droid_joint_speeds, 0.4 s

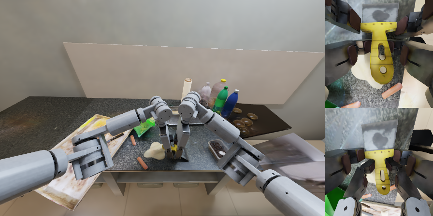R joints 157 -99 36 70 52 -111 -25, 515 -122 46, 1 7 -100, -100 8 -1, 77. L joints -142 -114 152 -59 -41 89 19, 512 -84 25, 1 -24 -97, -100 -4 0, 27. Torso joints 341. Base. Camera 61 1 760, 80 -2 -60, 0 -100 4

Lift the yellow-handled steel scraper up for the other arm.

[0.00, 0.00, 0.00, 0.00, 0.00, 0.00, 0.00, 0.23, 0.00, 0.00, 0.00, 0.00, 0.00, 0.00, 0.00, 0.76, 0.000, 0.000, 0.000, 0.000]
